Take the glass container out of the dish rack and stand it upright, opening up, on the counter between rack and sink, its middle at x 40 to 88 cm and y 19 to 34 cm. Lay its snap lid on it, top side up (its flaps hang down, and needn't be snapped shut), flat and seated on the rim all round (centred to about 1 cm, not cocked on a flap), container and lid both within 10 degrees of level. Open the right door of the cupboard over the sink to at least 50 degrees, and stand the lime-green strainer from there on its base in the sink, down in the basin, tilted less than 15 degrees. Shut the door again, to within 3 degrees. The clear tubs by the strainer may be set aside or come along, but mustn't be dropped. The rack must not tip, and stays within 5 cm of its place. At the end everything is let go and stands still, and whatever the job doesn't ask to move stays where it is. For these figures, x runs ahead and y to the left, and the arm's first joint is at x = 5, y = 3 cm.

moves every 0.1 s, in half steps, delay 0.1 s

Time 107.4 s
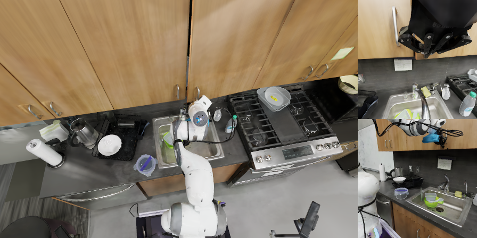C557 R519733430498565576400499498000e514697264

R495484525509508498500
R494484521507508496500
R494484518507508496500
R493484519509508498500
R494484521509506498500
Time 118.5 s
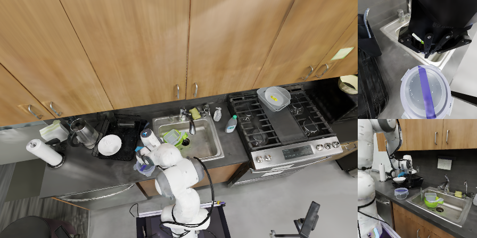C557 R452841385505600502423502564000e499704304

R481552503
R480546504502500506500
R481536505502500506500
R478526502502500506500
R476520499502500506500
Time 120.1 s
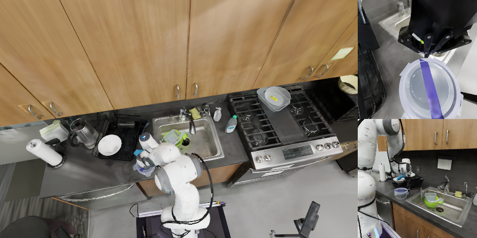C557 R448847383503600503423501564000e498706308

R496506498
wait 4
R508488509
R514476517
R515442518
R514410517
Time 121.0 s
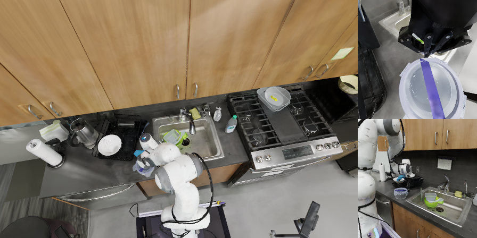C557 R448846385501600504424499565000e498705307

R513416510
R510434499
R508460491496496498500
R507480486493496498500
R507488486493496498500
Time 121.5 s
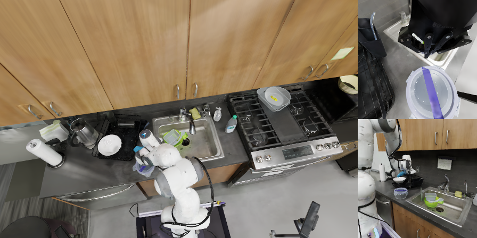C557 R449838386502600504424498565000e498703303

R508490491
R505490496
R502492499
R500494500
hold
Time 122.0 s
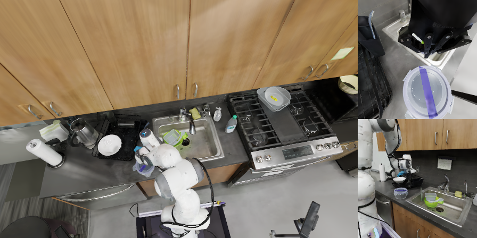C557 R449837385502600503423500564000e499702301

hold
hold
hold
R503464497500502500540
R506428492500502500540
R512394490500500500540
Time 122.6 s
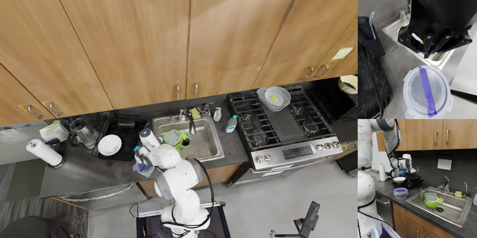C557 R449834384502600502424500564012e498701298

R515374487502500499540
R517368483504500499540
R517370483504500499540
R515410487503500497540
R512448493502500499540
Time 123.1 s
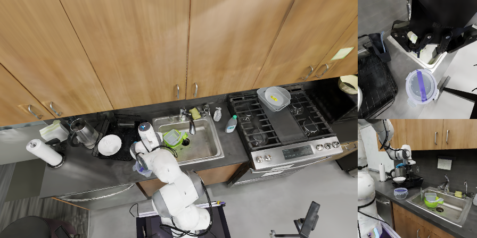C557 R451811382502600502423500564055e498697283

R507482499500500500533
R504500502500500500525
R504506505498500501516
R504506505500500500508
R504506505
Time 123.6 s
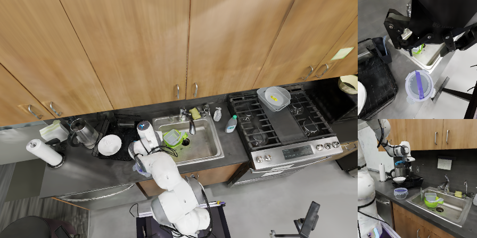C557 R452808381503600503423500564089e497697279

R502506506
R502506506
R501504504
R498502504
R498500504
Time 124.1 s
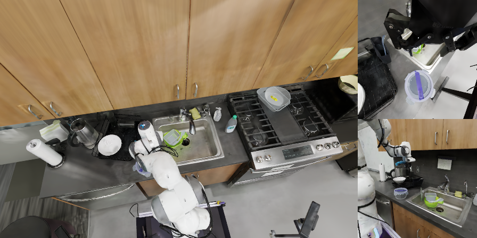C557 R453809381502600502424501564089e497697279

R497498505
R497498505
R497498505
R497498505
R498498504
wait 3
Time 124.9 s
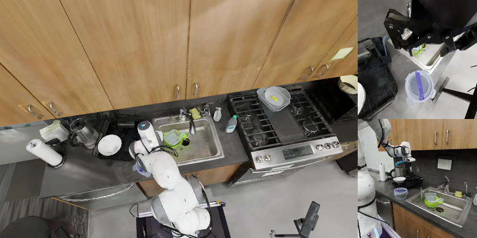C557 R452809382503600503423500564089e497697279

hold
hold
hold
hold
hold
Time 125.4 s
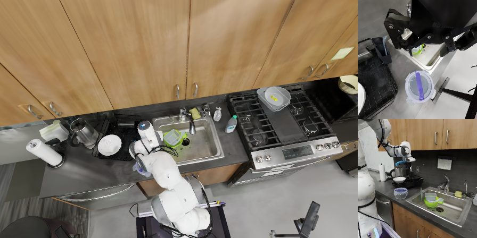C557 R452809382502600503423500564089e497697279

done
